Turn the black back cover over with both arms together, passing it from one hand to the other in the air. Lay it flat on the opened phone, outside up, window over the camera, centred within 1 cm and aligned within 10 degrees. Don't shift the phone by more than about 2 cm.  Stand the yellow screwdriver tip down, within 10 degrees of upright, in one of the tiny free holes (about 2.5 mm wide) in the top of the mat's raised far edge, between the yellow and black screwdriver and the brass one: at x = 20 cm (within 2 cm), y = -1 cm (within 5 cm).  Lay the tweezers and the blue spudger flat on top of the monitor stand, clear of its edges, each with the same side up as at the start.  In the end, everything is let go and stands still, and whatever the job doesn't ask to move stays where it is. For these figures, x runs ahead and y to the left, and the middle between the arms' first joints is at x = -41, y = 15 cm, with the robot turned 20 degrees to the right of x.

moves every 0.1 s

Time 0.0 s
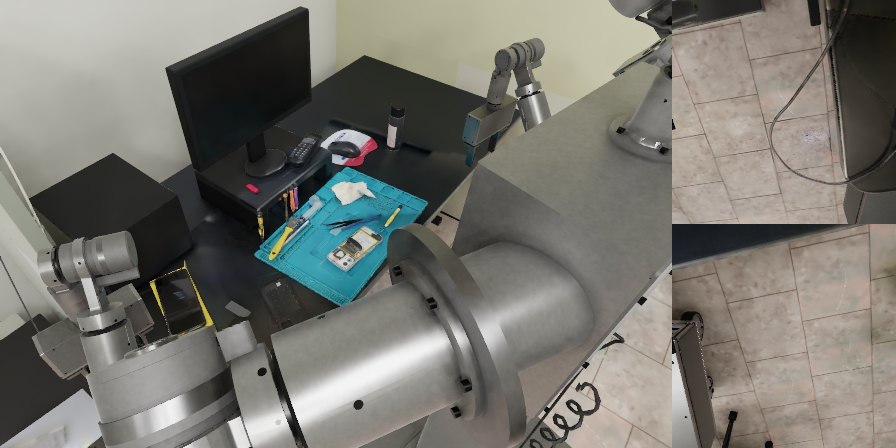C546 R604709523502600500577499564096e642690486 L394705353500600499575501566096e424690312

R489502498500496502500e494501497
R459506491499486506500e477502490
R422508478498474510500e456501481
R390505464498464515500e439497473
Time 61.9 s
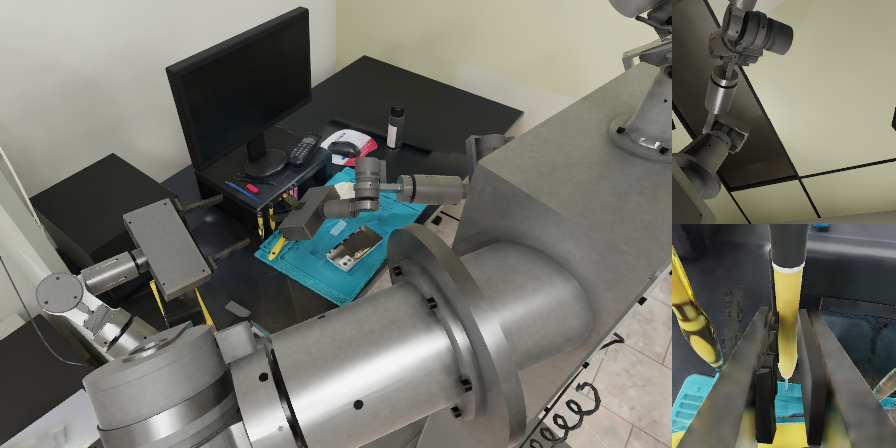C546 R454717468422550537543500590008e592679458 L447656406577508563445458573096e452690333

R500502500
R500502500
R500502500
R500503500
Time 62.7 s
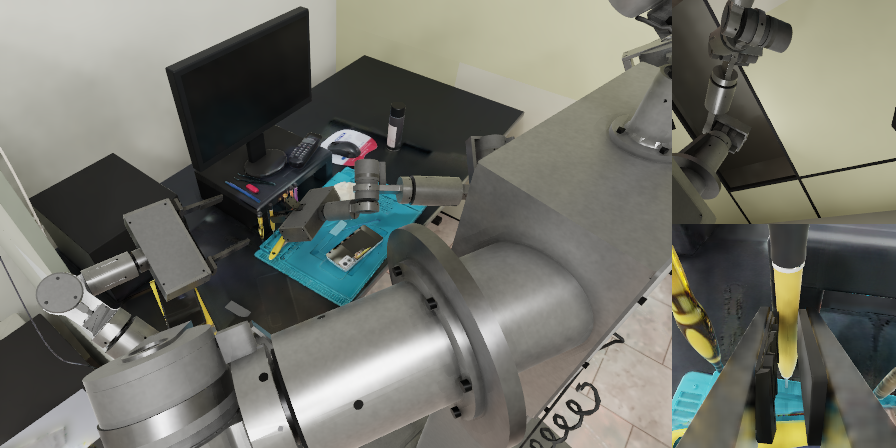C546 R454718468422550537543500590008e592680458 L447656406577508563445458573096e452690333

R500502500
R500503500
hold
hold
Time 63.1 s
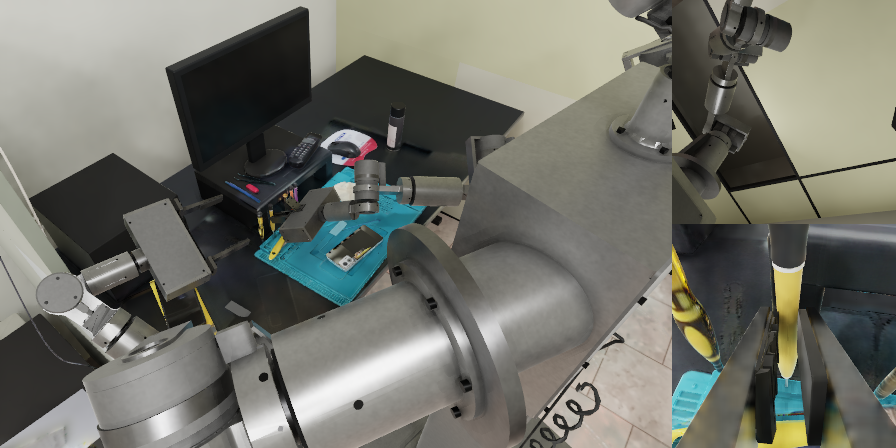C546 R454719468421549537543500590008e592680458 L447656406577508563445458573096e452690333

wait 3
R500501500500500500522
R500501500500500500522
R500500500500500500509
hold
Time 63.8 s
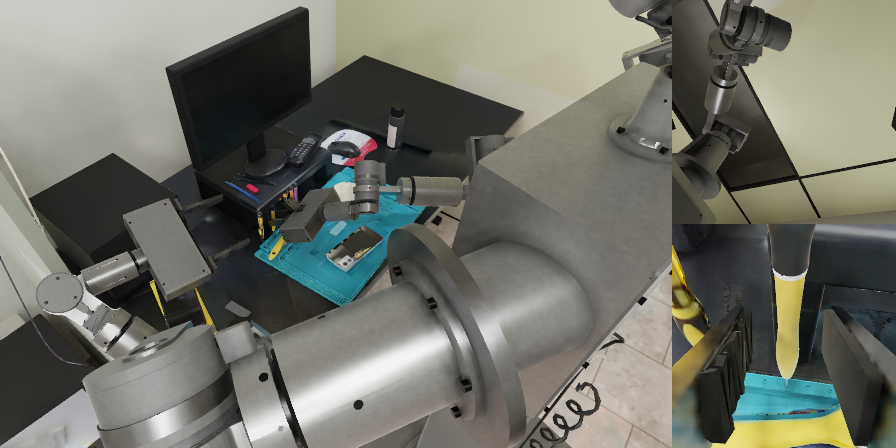C546 R454719468422550537543500590029e592680458 L447656406577508563445458573096e452690333

hold
hold
R509491496
R518482492
R528472488
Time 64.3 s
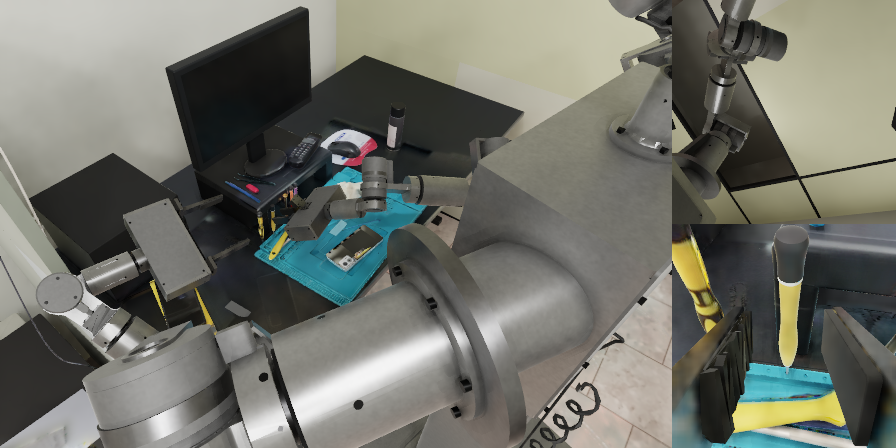C546 R459713465422550537543500590029e596682459 L447656406577508563445458573096e452690333

R536464484
R531471487
R523478490
R511488495
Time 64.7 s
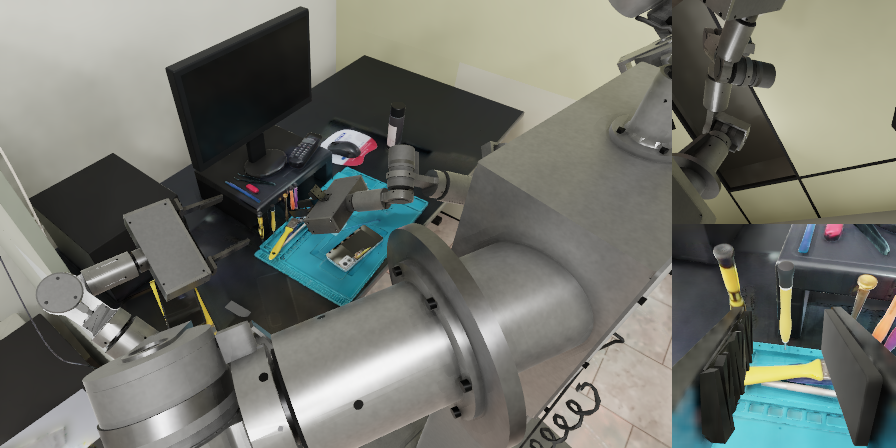C546 R471702460422550537543500590029e602686459 L447656406577508563445458573096e452690333

R502497499
hold
hold
hold
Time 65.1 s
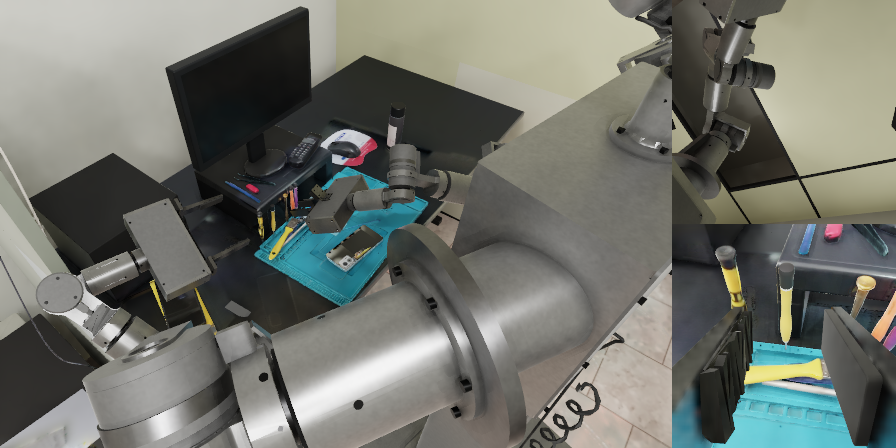C546 R471702460422550537543500590029e602687459 L447656406577508563445458573096e452690333

hold
hold
hold
hold
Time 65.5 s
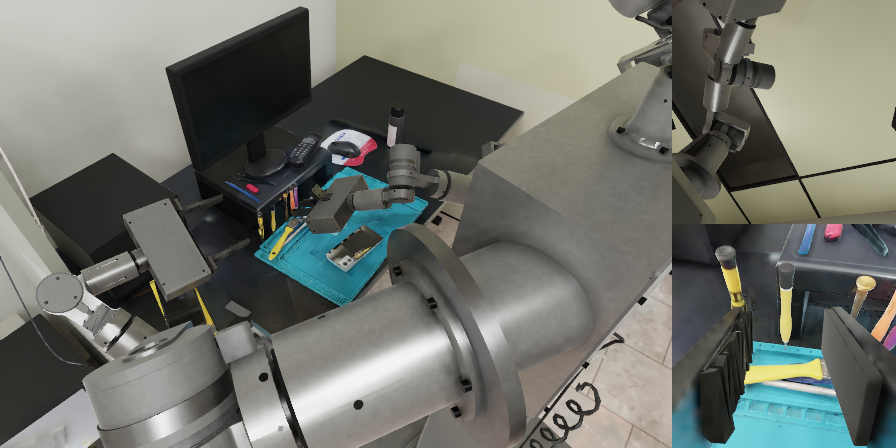C546 R471702460422550537543500590029e602687459 L447656406577508563445458573096e452690333

hold
hold
hold
hold
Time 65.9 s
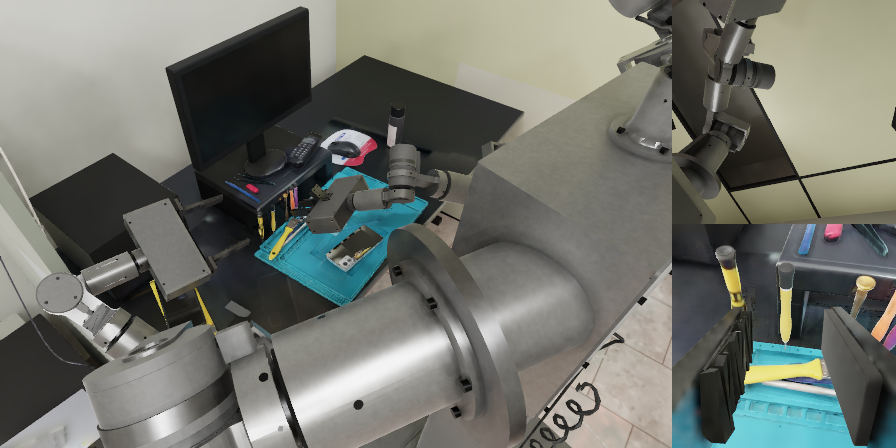C546 R471702460422550537543500590029e602687459 L447656406577508563445458573096e452690333

done
